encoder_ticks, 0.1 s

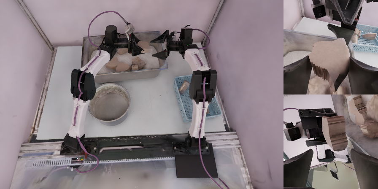R joints 4 128 110 -15 -65 71, 512 -105 248, 30 93 -22, -25 -15 -96, 83. L joints -20 141 126 5 62 -2, 535 -44 232, 15 -99 -7, -97 -16 19, 68. Camera -158 -29 966, 46 -1 -89, -1 -100 1
2091,3505,3295,1882,1304,2853,83,1824,3652,3478,2103,2750,2024,68

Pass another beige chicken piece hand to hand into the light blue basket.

2139,3545,3330,1901,1357,2913,84,1824,3652,3478,2103,2750,2024,57
